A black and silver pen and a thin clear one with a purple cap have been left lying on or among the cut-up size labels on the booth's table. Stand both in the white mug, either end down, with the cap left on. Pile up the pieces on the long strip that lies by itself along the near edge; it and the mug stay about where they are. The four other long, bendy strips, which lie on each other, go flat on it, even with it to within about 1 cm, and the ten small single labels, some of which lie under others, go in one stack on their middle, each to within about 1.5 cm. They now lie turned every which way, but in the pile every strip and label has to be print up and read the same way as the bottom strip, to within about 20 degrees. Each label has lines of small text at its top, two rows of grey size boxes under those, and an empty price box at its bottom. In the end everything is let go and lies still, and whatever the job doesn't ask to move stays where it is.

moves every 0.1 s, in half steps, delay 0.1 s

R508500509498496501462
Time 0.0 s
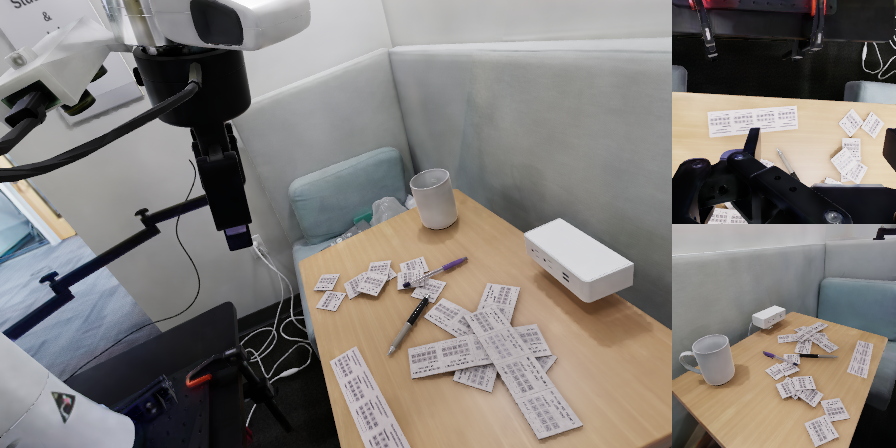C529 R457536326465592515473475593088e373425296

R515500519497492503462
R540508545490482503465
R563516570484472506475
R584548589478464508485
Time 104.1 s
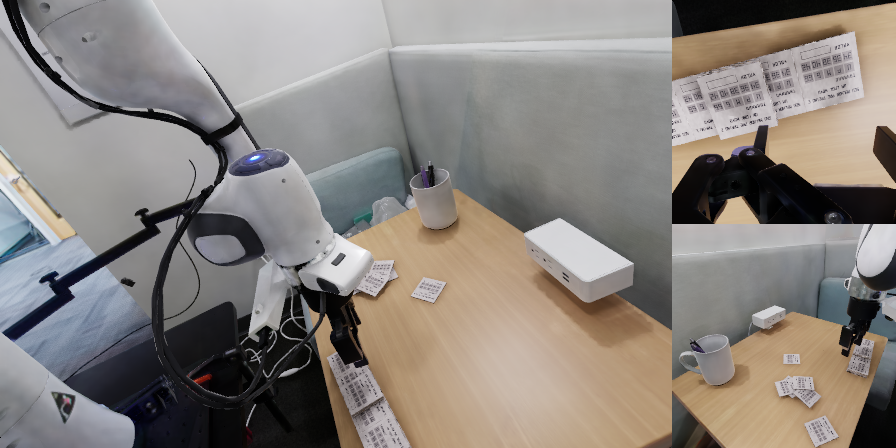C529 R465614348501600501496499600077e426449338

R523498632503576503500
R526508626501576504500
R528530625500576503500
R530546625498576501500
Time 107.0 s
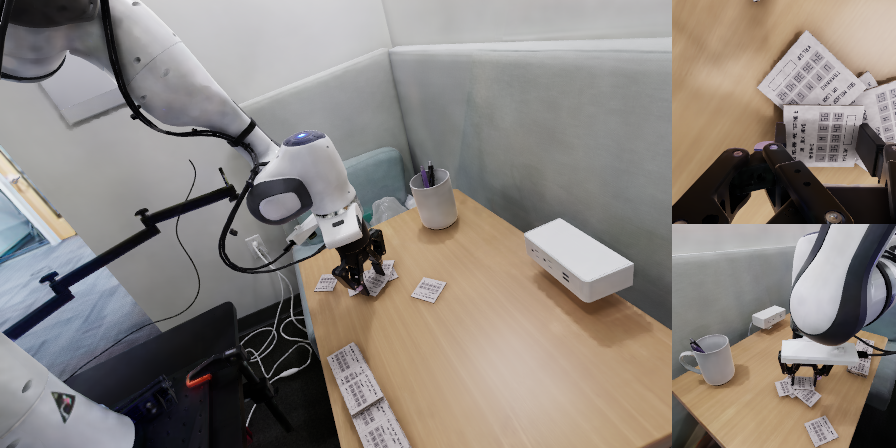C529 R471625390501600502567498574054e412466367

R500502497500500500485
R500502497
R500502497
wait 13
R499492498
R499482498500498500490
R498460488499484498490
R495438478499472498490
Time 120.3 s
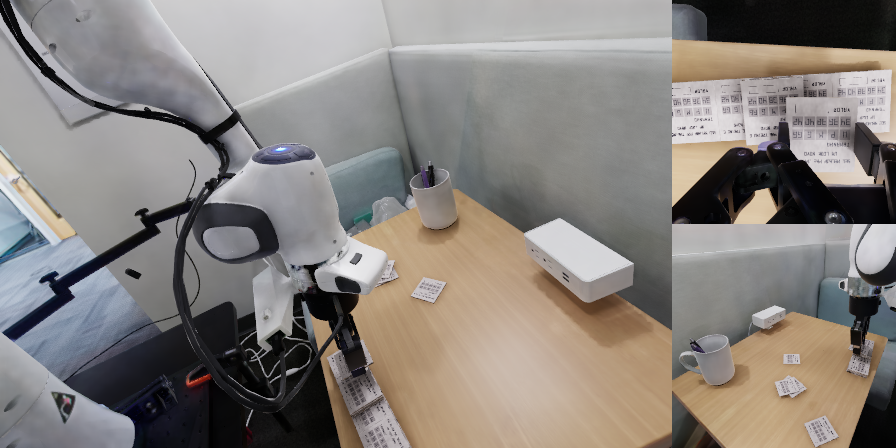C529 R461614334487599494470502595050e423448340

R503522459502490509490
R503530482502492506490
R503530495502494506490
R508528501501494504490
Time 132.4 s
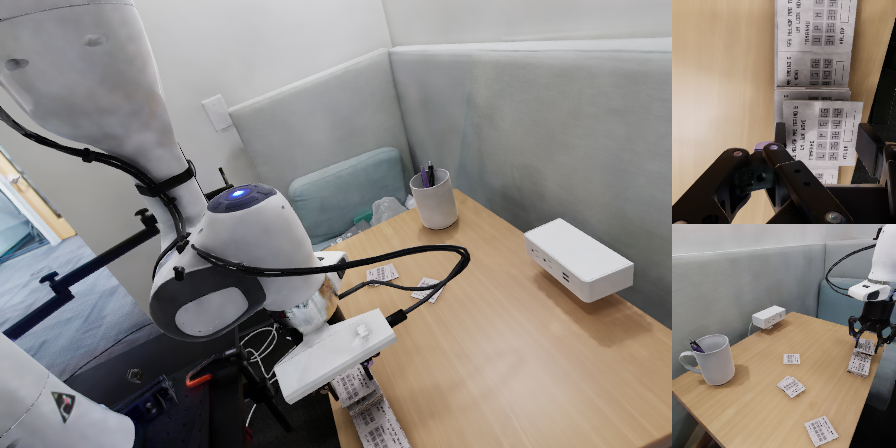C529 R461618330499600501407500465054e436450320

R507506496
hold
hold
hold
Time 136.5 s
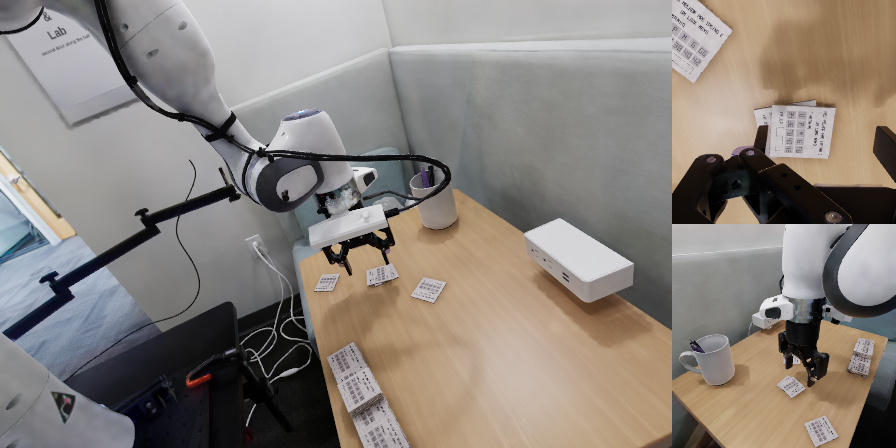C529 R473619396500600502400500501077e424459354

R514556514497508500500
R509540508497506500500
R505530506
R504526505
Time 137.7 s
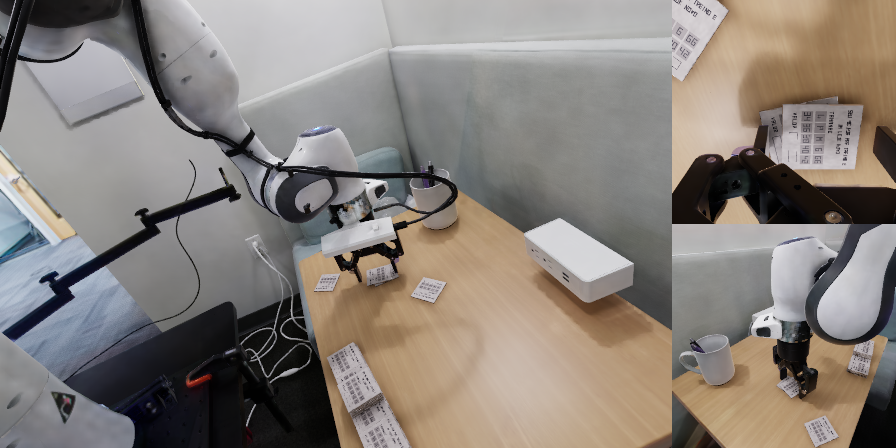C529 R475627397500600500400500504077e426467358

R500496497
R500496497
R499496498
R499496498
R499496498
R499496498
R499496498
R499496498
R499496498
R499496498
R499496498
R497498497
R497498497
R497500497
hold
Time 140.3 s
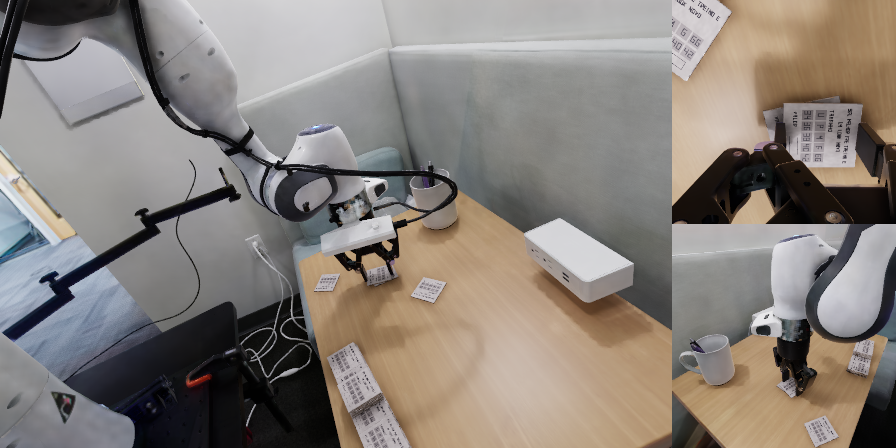C529 R475626397500600500400500504054e426466358

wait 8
R498492501
R499482498
R497458490500512500490
R495432481500524500490
R491418458500548500490
R486412439498566501490
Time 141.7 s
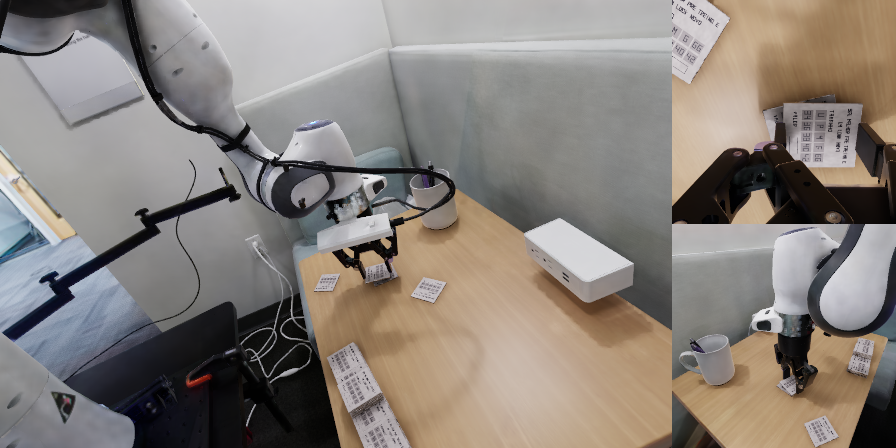C529 R475623396500600501401500510054e425464357

R481430420498586501490
R476448408498598501490
R473468401498606501490
R476480398499610498490
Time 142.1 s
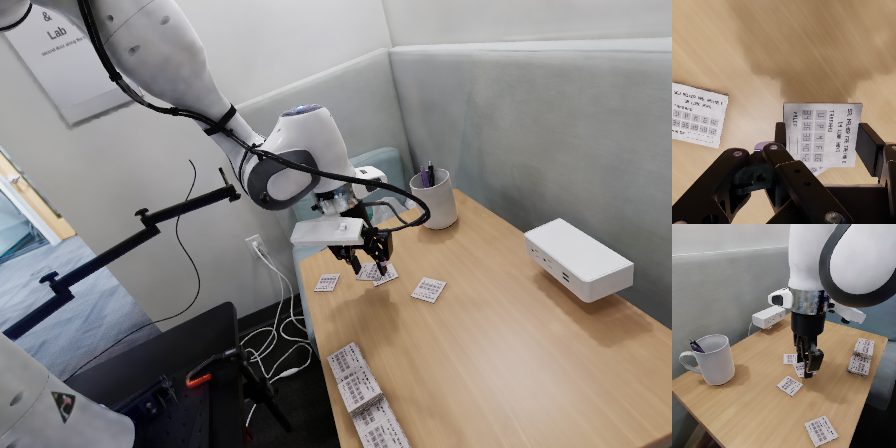C529 R472614384499600500417499555054e420455353

R480486400500612497490
R484486402499614496490
R487486402501614494490
R489484405499614493490
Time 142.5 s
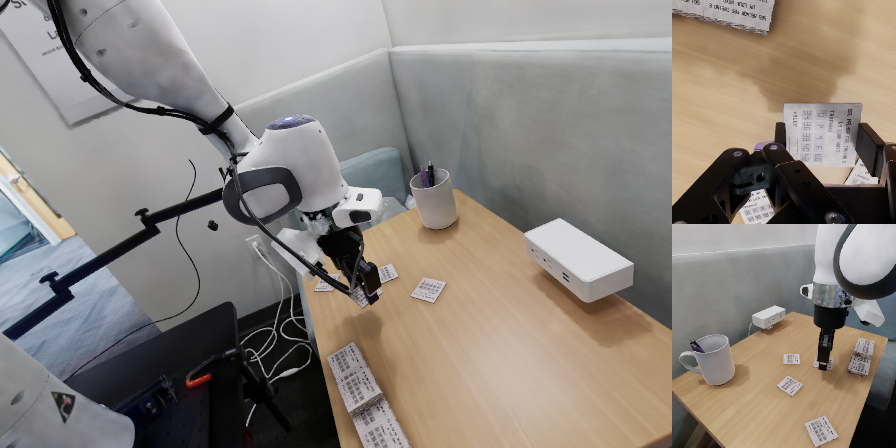C529 R468614369498600500459499591054e419451350

R491484404499614493490
R491484404499614496490
R492484403499614496490
R494484401501616494490
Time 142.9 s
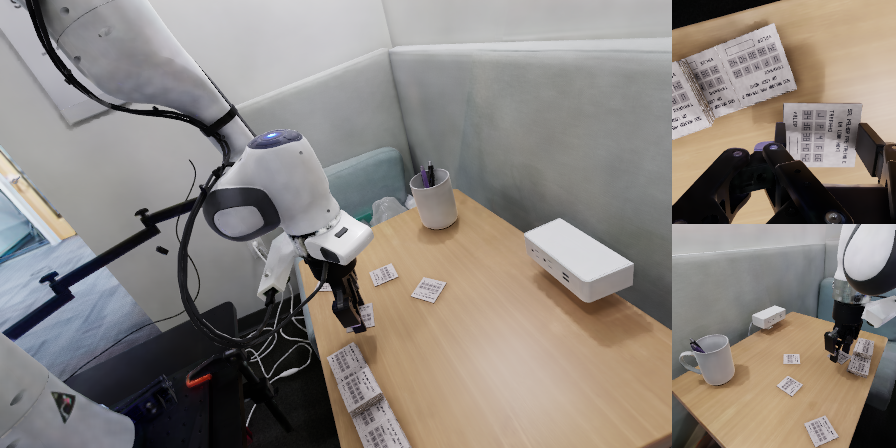C529 R465614355498600499515501599054e419449348

R495484403501614494490e515482459
R495486403501614494490
R494486411501608494490
R494486417501604494490
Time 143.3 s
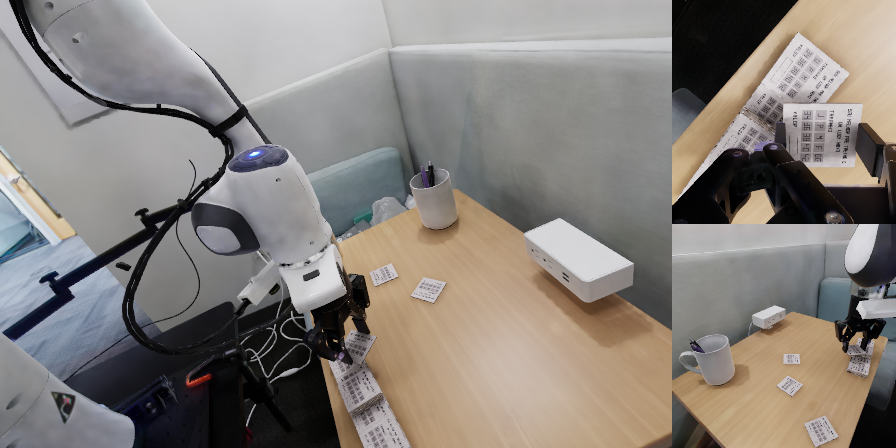C529 R463614342498600499560502580054e421448344

R495490431499588496490
R497494443499574496490
R501504460499554496490
R504514473499538496490
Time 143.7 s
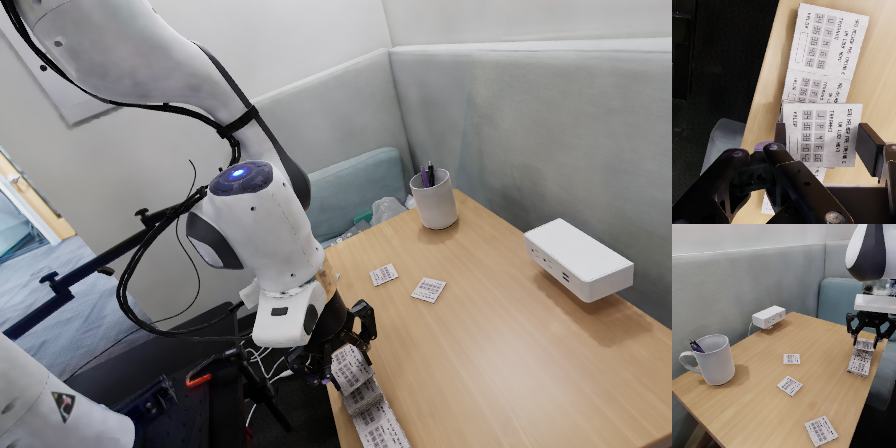C529 R461614331498600500590502544054e424448341

R507522484499524496490
R512528490499514496490
R516526492496506495490
R521522491496502495490
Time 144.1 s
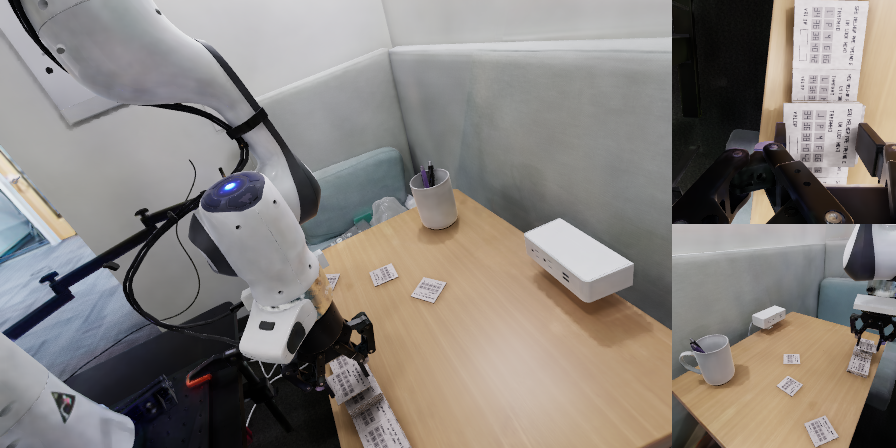C529 R459616330498600501594501535054e426449340

R521516491496500495490
R519512492
R519508492
R518506490
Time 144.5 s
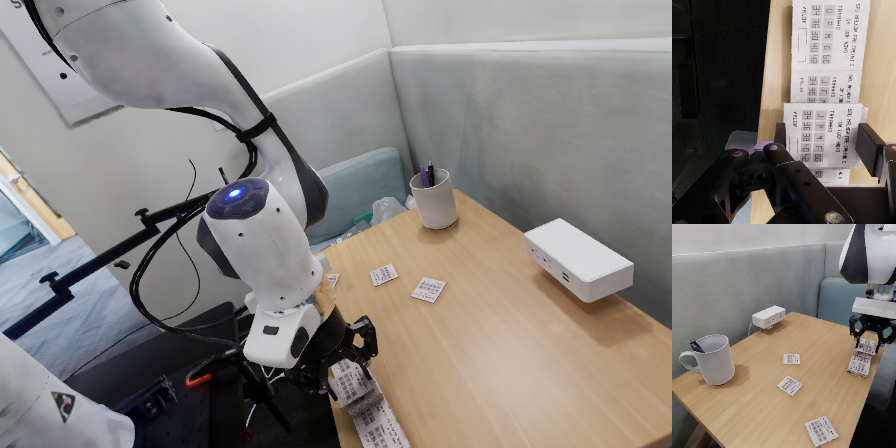C529 R459617330498600501594501535054e428451340

R518506490
R514506491
R509504495
R505504496
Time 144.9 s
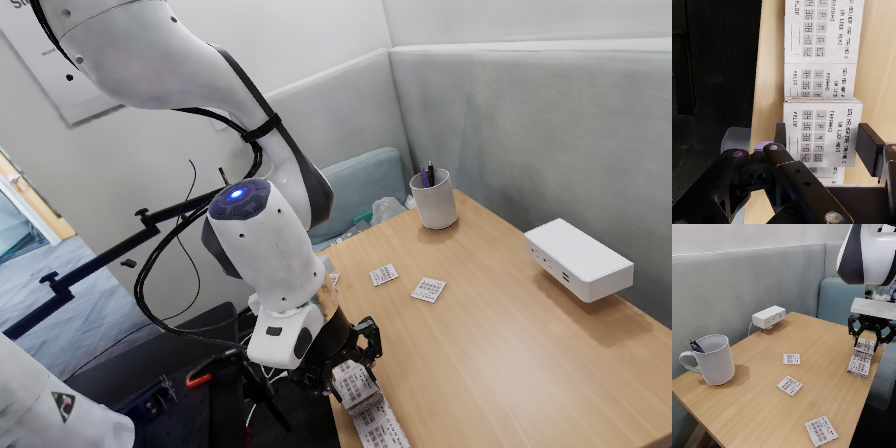C529 R461618329500600500594500535054e429452340

R500500500
hold
hold
hold
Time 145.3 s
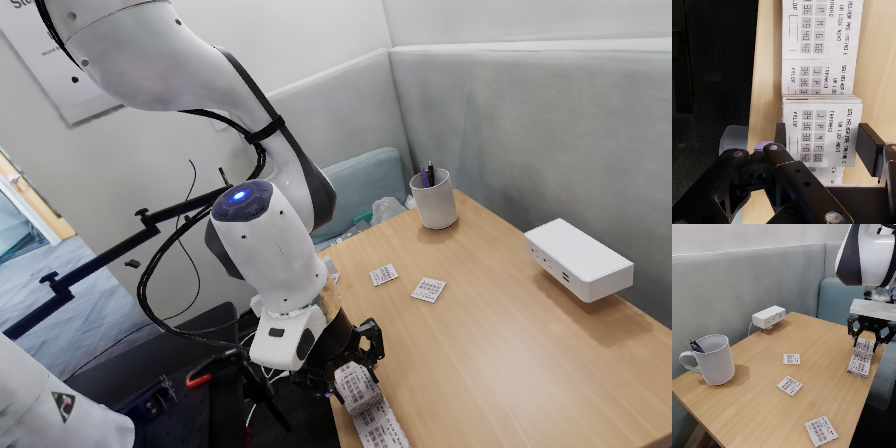C529 R462618329500600499594500535054e429453340

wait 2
R500496500500500500524
R500496500500500500524
R496486511500496500524
R493478524500494500514
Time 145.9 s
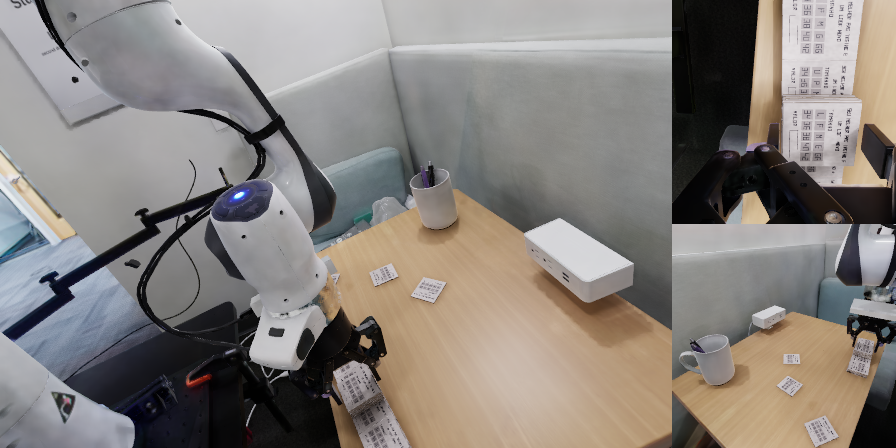C529 R462618329500600499594500535072e429452341

R484474560500482500505
R474472591500472500500
R461476623500462500500
R452482640498456501500
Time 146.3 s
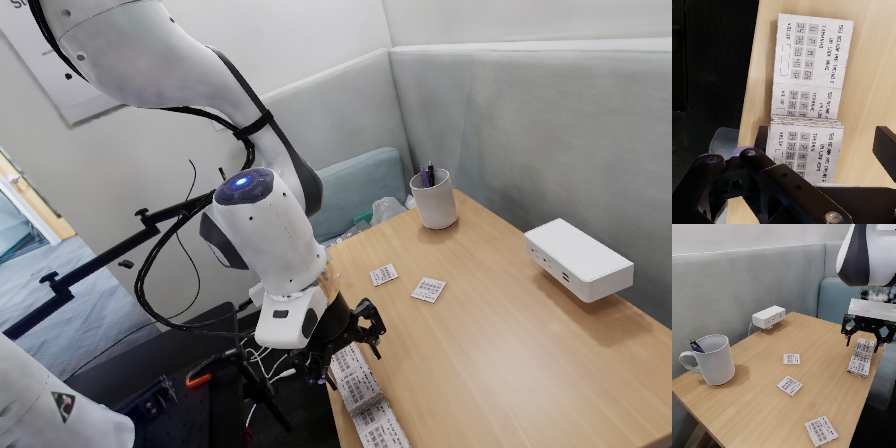C529 R461616340501600500588499547077e424451344

R449488646498454501500
R449492643498454501500
R455494638498454501500
R461496635498454501500
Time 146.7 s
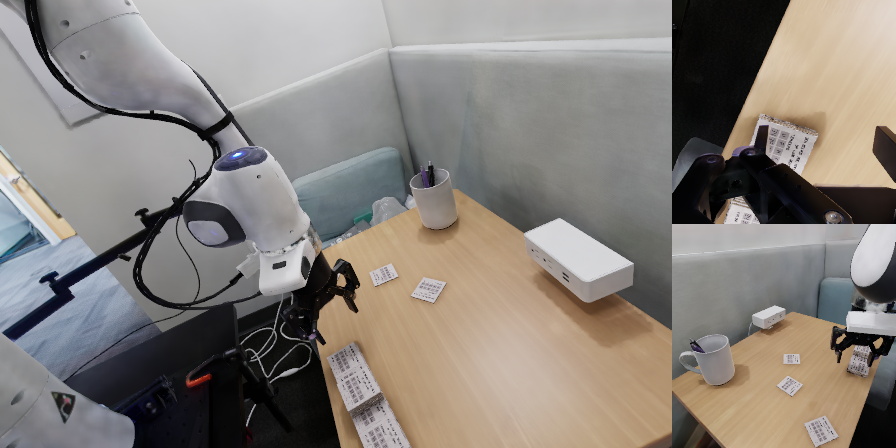C529 R455615361501600500575499566077e415450351

R465502637497454503500
R464508639497454505500
R467530636495454504500
R467548633495454504500
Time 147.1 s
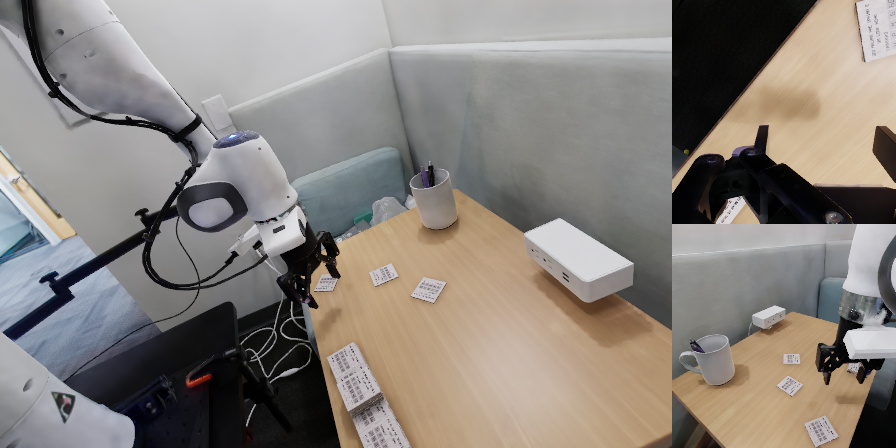C529 R448613386501600502553497585077e404451359

R475566614494460502500
R481578596493466504500
R488576564493476504500
R493570542493484504500
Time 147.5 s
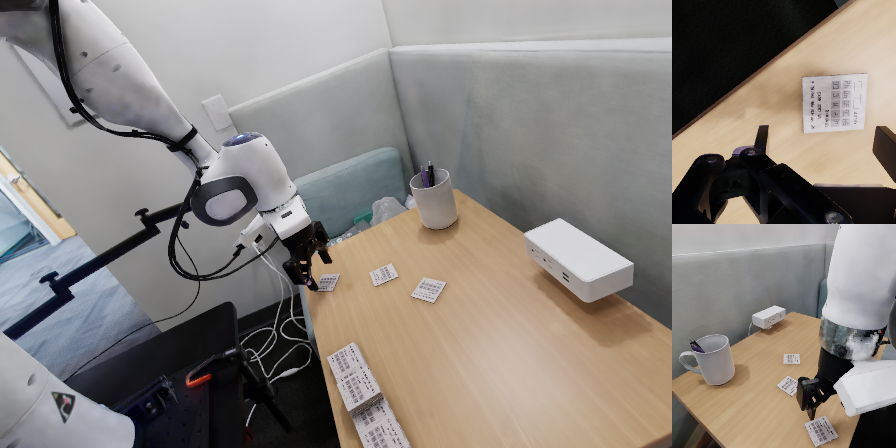C529 R444620402502600502536497593077e400458367

R495554519493492504500
R496540508495494504500
R495524504495496504500
R493516501497498505500
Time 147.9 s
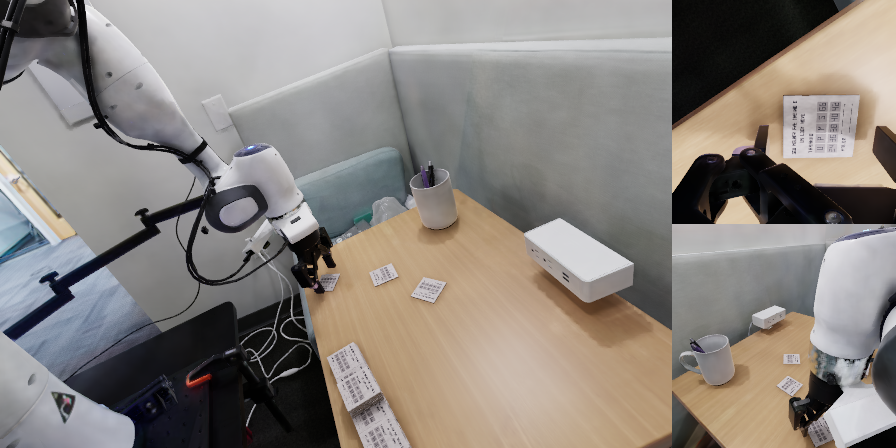C529 R444626405502600501534498594077e400464371

R494510499
R493510498497498505500
R495510497497498505500
R495510497
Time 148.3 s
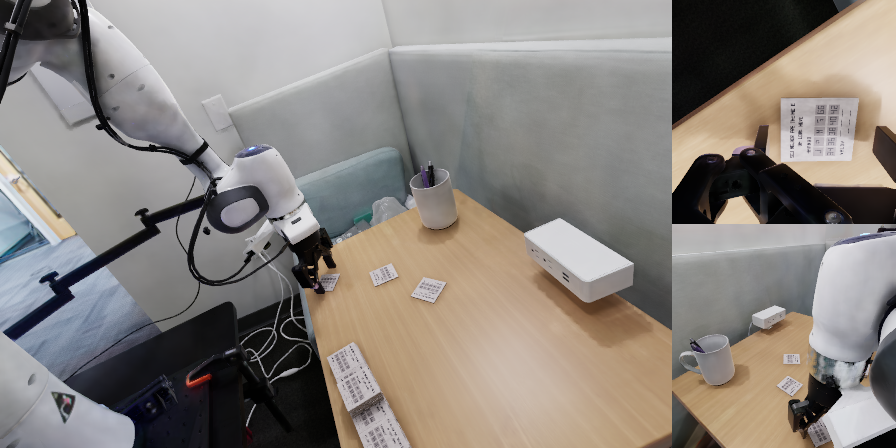C529 R444626405501600501533499594077e400464371

R497508497
R499504498
hold
hold
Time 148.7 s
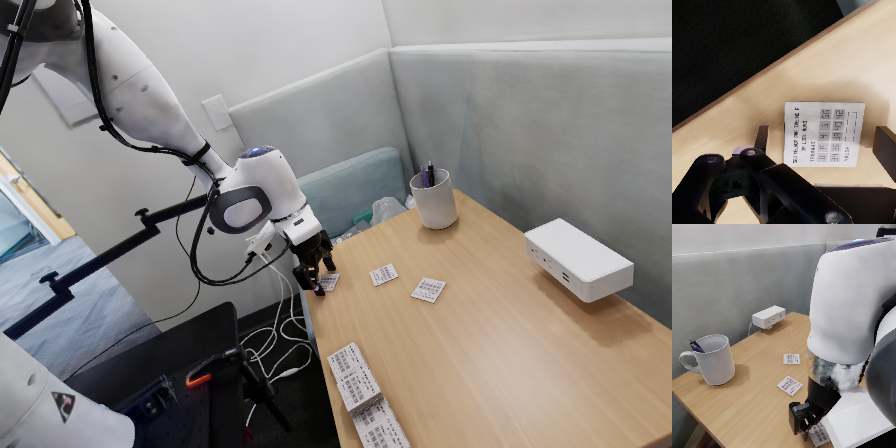C529 R443627405500600500532500595077e401465372

hold
hold
hold
R500498500499500498461
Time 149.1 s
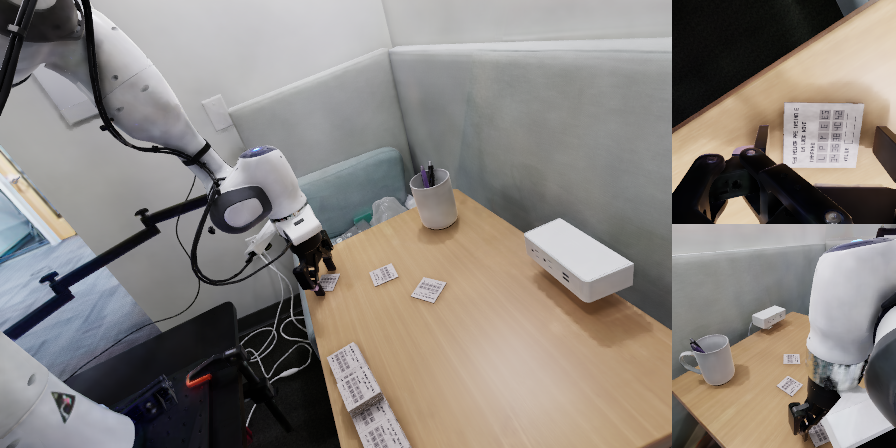C529 R443627405499600500533500595077e401465371

R500500500499500498461
R502500499500500500464
R502500499500500500475
R500500500
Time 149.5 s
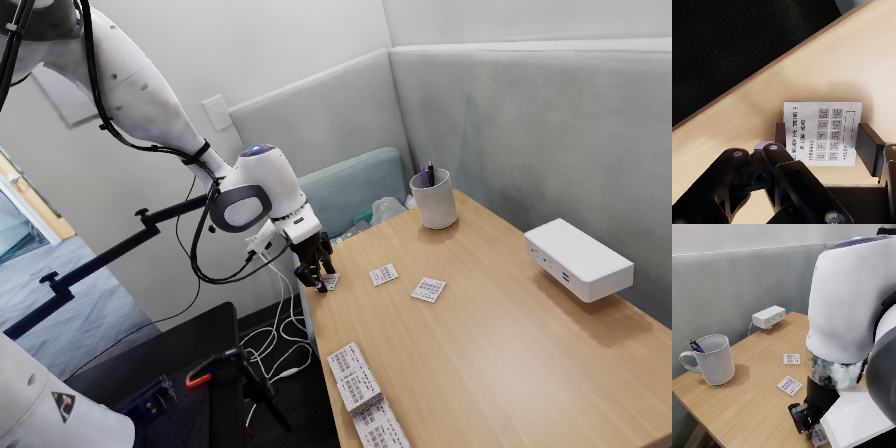C529 R444627405500600500533500594054e401465371

hold
hold
R500500500500500500514
hold
hold
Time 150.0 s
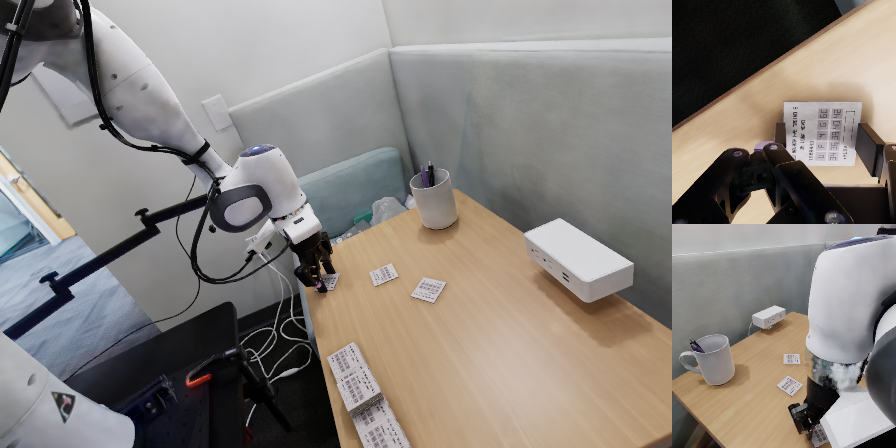C529 R443627405500600500533500594058e401465371

R500500500500500500492
R500500500500500500486
R500500500500500500489
hold
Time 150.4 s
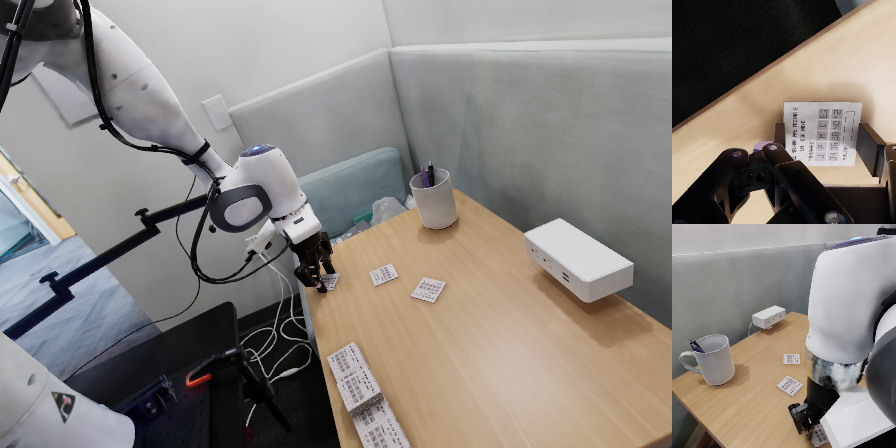C529 R443627405499600500533500594054e401465371

hold
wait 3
R500500500500500500484
R500500500500500500484
R500500500500500500485
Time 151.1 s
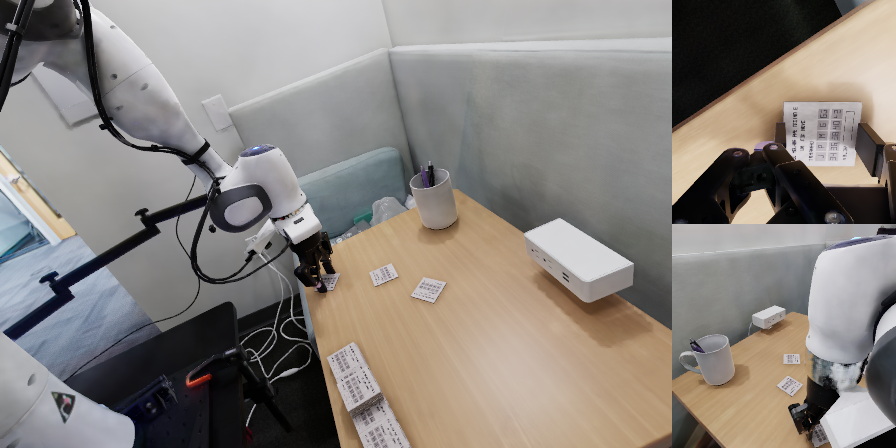C529 R443627405499600500533500594054e401465371

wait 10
R502490499
R502480496500498500490
R505452481500484500490
R506428466500470500490
R508410434501444502490
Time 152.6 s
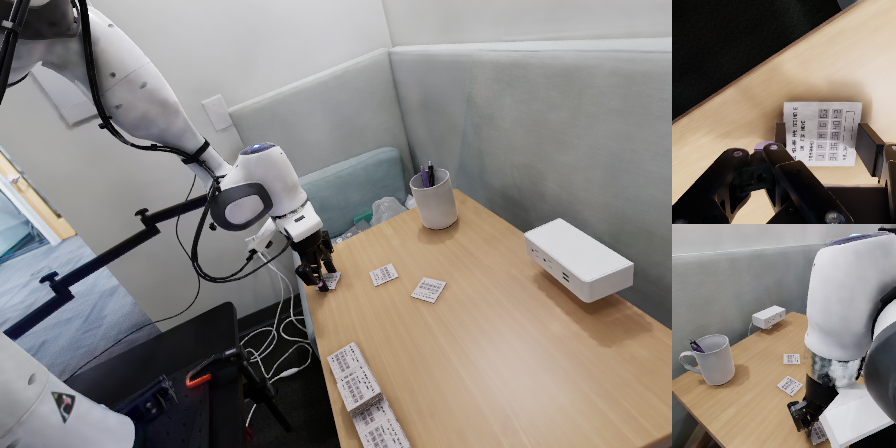C529 R445625405501600499529501596054e401462369

R509400404501424502490
R512416379501408504490
R516434365503398503490
R519454363504392502490
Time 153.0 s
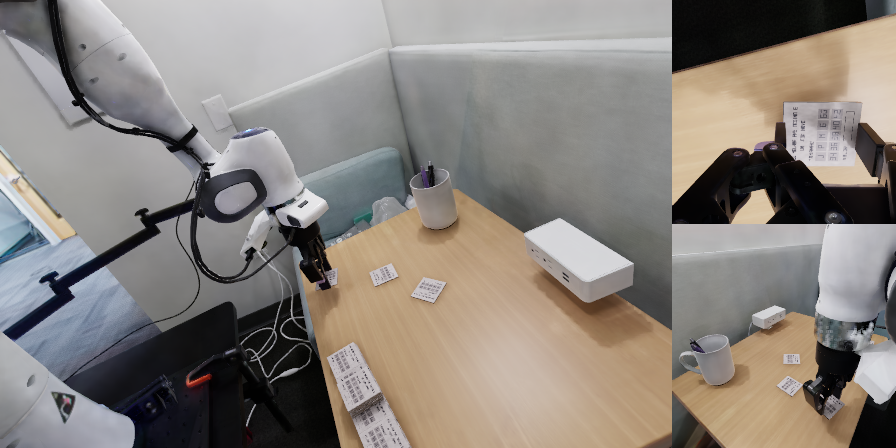C529 R449615391499600497489503599054e405453361

R519468365506388501490
R518474371507386499490
R519476375507386499490
R522476379507386496490
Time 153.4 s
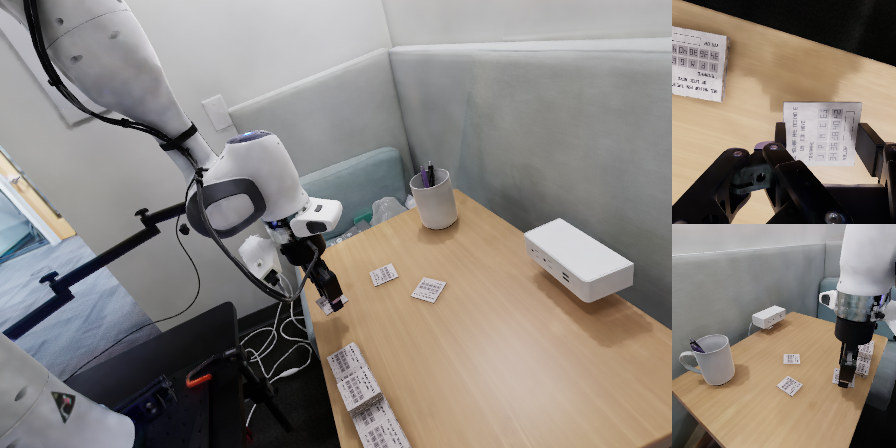C529 R453614370498600497439501579054e416448348

R523474380507386496490
R523474383507386496490
R523476386507386496490
R524476390507388496490
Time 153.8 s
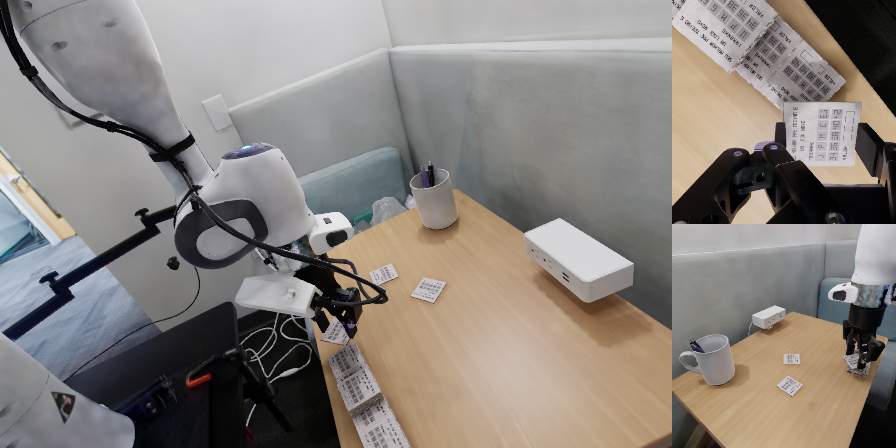C529 R457614350498600496406499534054e425446336

R523476396510390497490
R522480410509402495490
R522482423509414495490
R518494449508434494490
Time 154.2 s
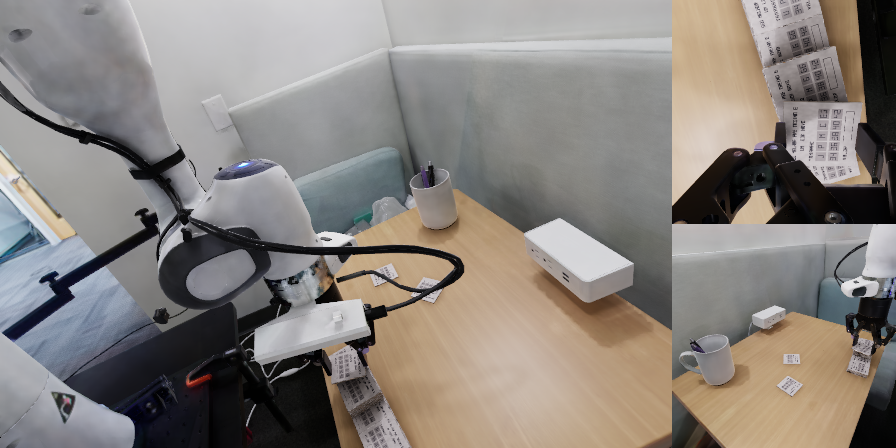C529 R460614333497600497401497486054e430446324

R513504471508452494490
R509512492508470494490
R507520505506480495490
R508518509506488495490
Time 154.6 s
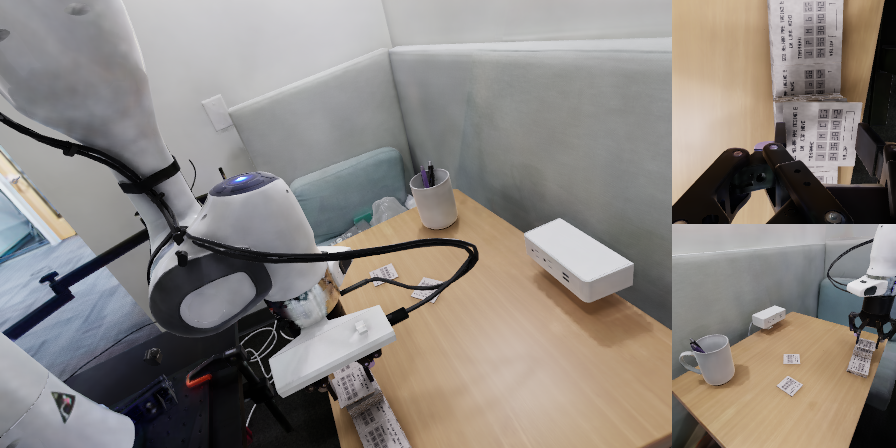C529 R461615328497600497405497470054e433446320

R512512511505490493490
R515506511506492492490
R515500511506492492490
R515498511505494493490
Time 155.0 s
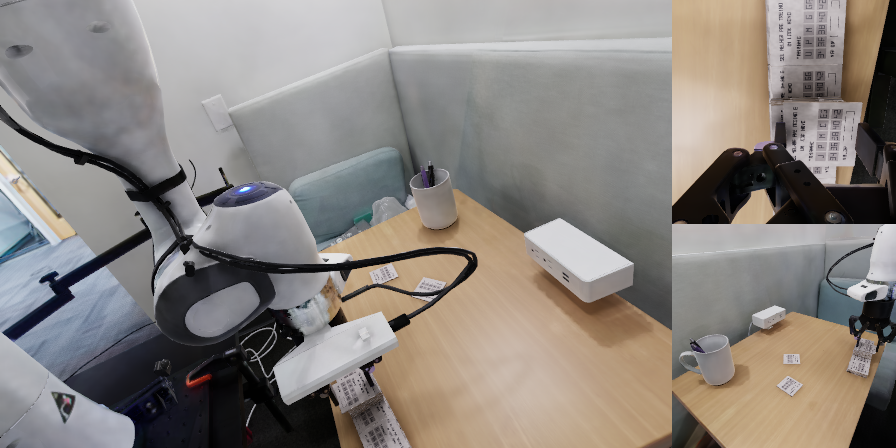C529 R460618328497600498405497468054e435449321

R513496510505494493490
R512496511505494493490
R509496508505494493490
R505498506503496497490
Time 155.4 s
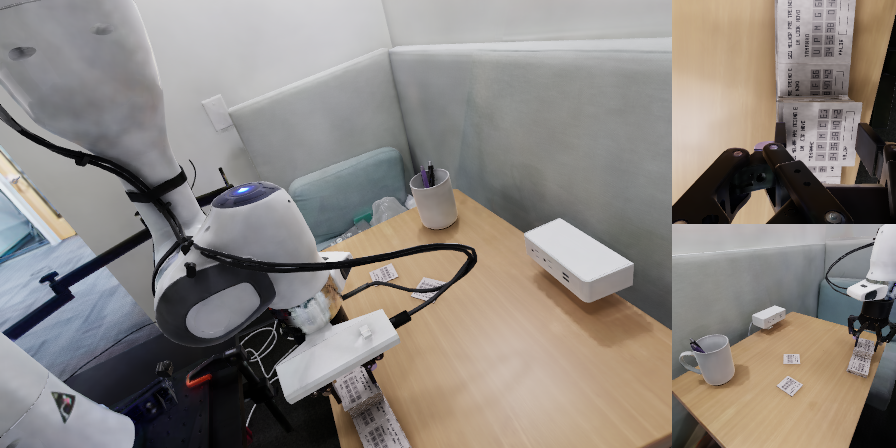C529 R462617329500600499406499466054e435449321

hold
hold
hold
hold
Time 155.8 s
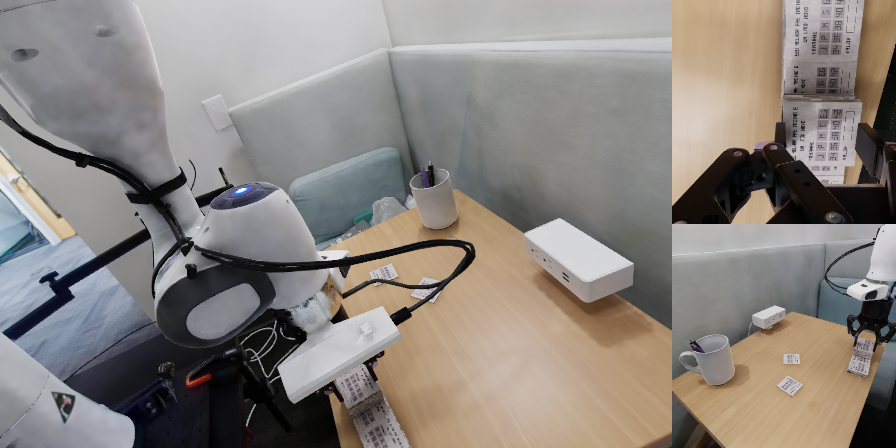C529 R462617329500600500406500465054e435449321

hold
hold
R498498504
R498498504
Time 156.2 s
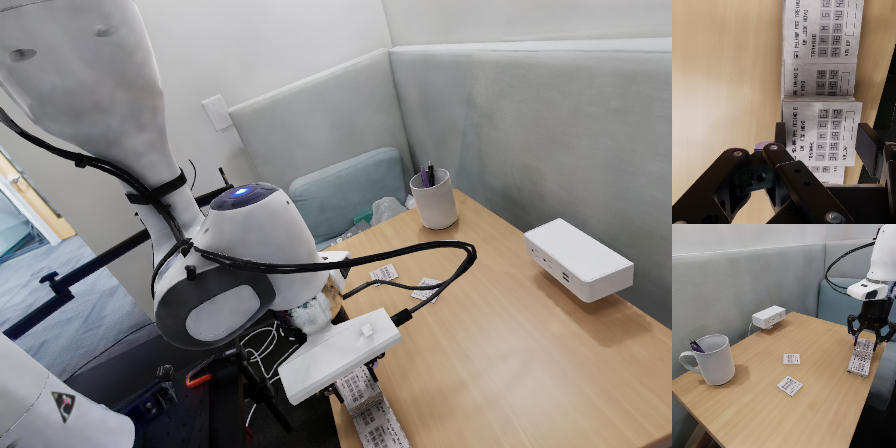C529 R462617329500600500406500465054e436449321

hold
hold
hold
hold
R499496498500500500524
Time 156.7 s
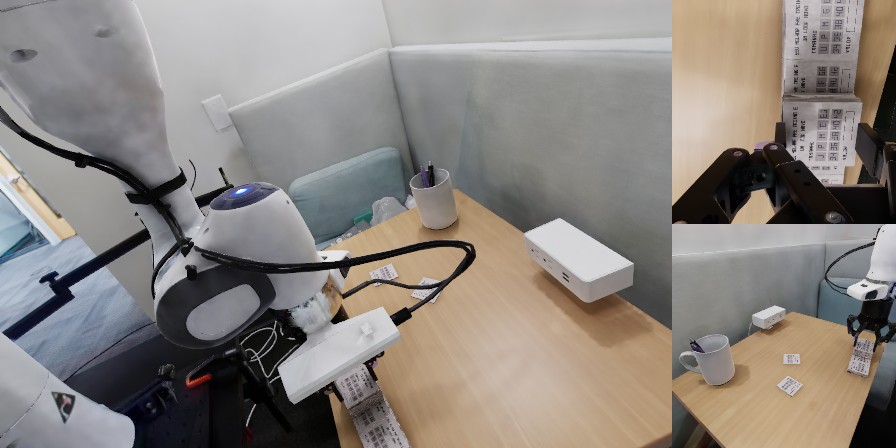C529 R462617329500600500406500465054e436449320

R499496498500500500524
R503486513500502500524
R506476526500502500514
R515474565500506500505
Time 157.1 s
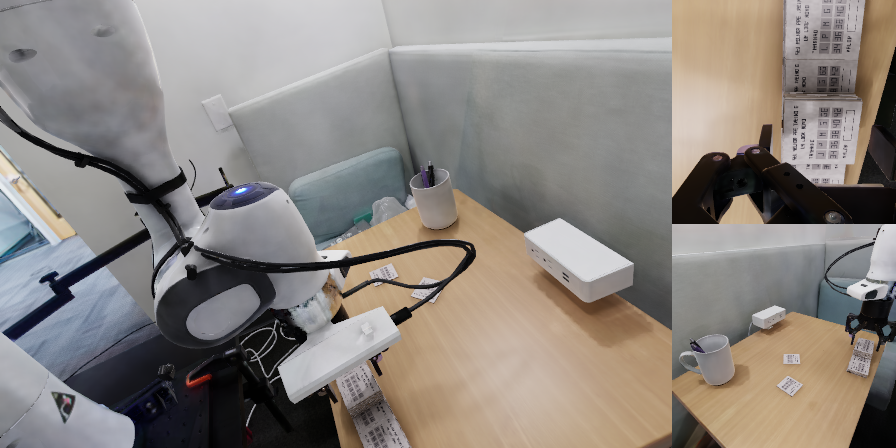C529 R462617330501600501407501464078e435449321

R520476597498510501500
R526482629497514503500
R528490648497516503500
R530496656497516503500
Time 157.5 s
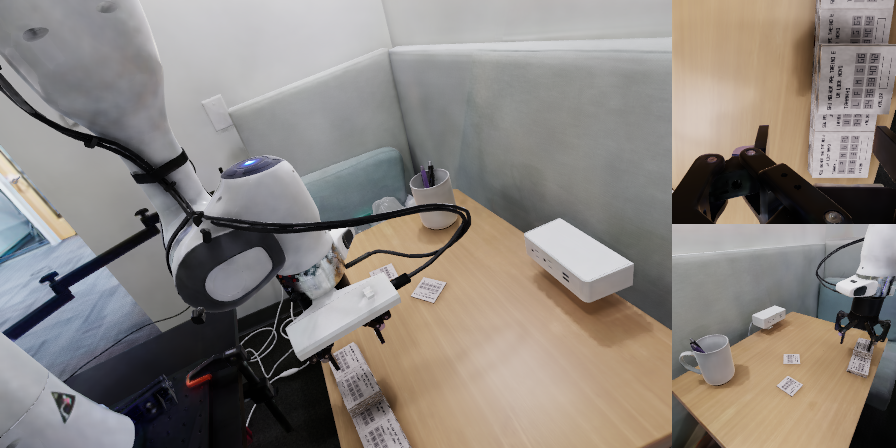C529 R466614343501600502406502467077e432447324

R532502655497518503500
R532510652495518504500
R534518651495518504500
R535540653495518504500
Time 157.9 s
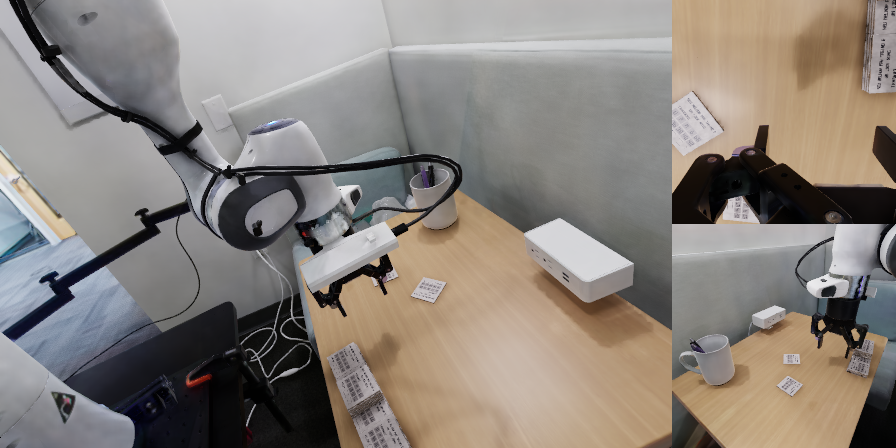C529 R471611369502600502404502472077e428449335

R535560653495518504500
R530578641495518504500
R530592628495516504500
R522590593495514504500
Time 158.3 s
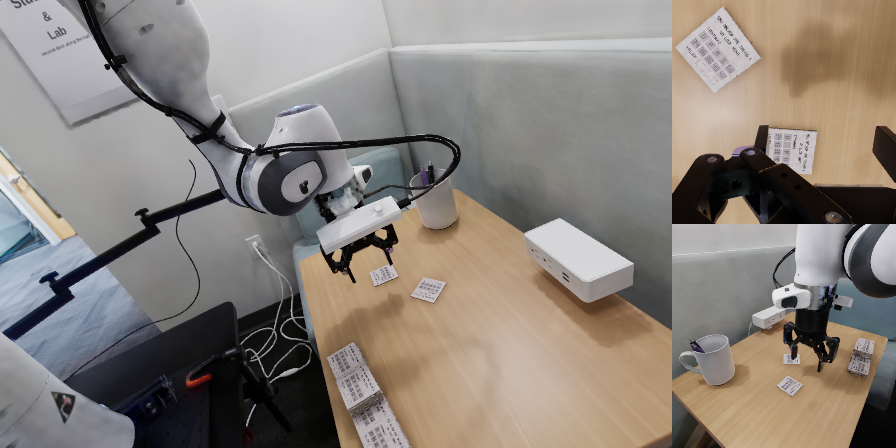C529 R475616390501600502402502478077e429456345

R518584563495512504500
R510566534496508501500
R506550516496508501500
R500532510496506501500
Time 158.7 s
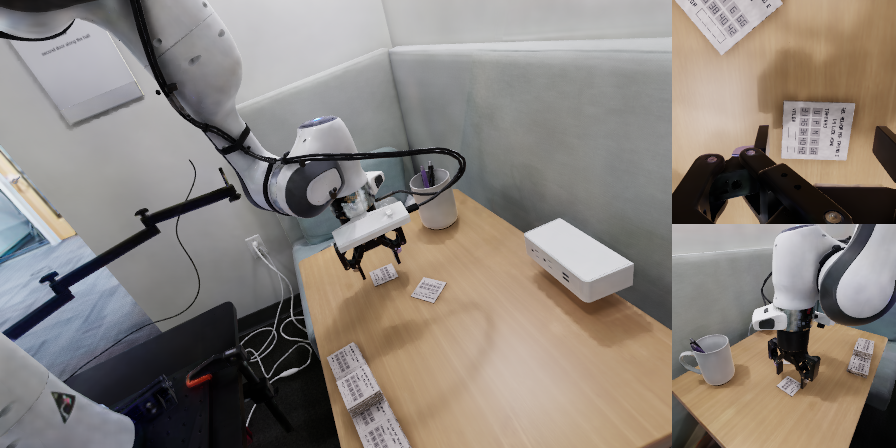C529 R478623396501600502402501480077e432464350

R498522507496506501500
R497518505496506501500
R495516504496506501500
R495516504496506501500
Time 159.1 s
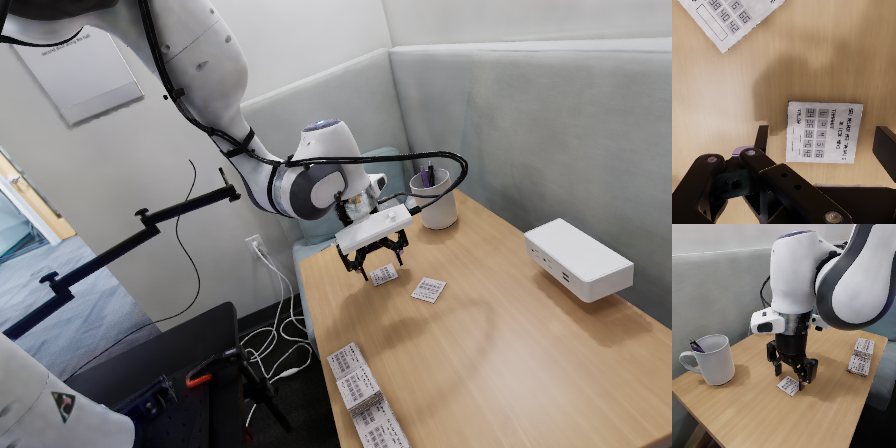C529 R478625397501600502402501480077e433466351

R494516502496506501500
R494516502496504501500
R497512503
R498506501
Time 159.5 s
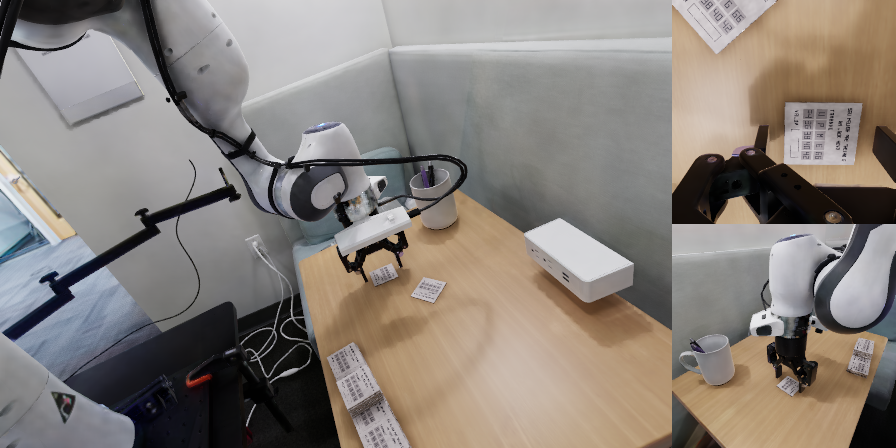C529 R477627397500600501402500482077e432467353

hold
hold
hold
hold
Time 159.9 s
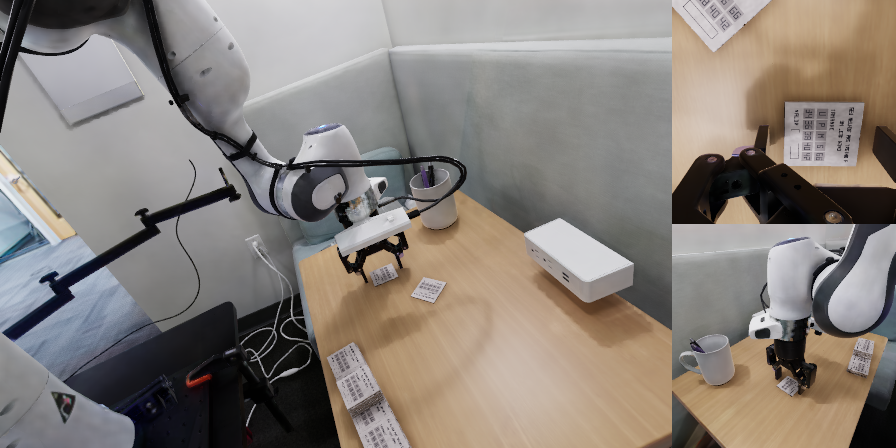C529 R478627398500600500402500483077e432468353

hold
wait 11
R497498500500500500461
R497498500500500500461
R497500500500500500464
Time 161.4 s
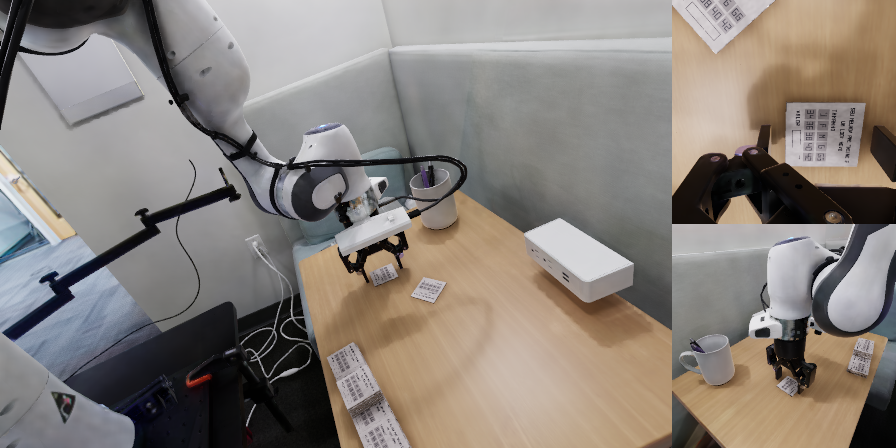C529 R478627397500600500402500483064e432468353

R497500500500500500475
R497500500500500500484
R498502501500500500485
R498502501500500500485
R501500502
R500490500
R500478500500502500490
R498450488500514500490
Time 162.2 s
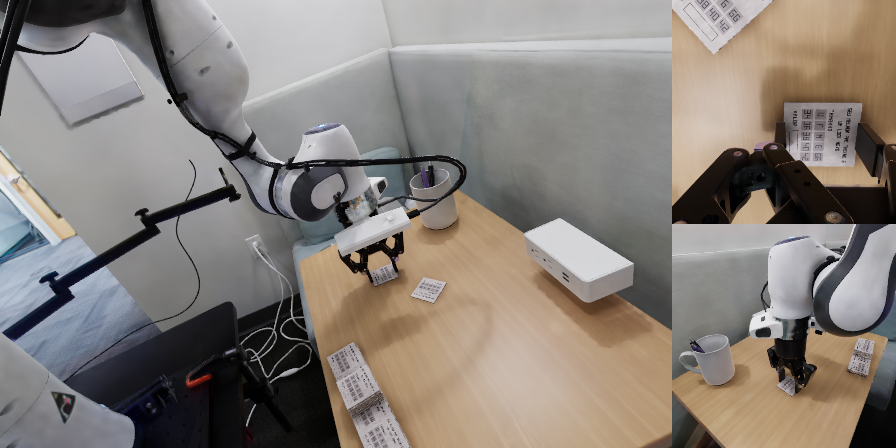C529 R478627397500600500402500483054e432467353

R495424478500526500490
R490410456500552500490
R485406437500570500490
R480428416498592501490
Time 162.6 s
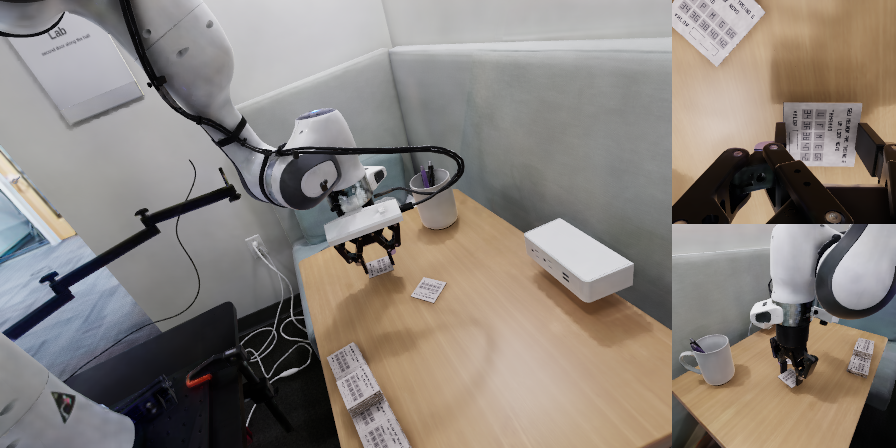C529 R477616394500600501400500502054e428459350

R474450405497604500490
R471472402497614500490
R474486402497616497490
R479492406499618496490
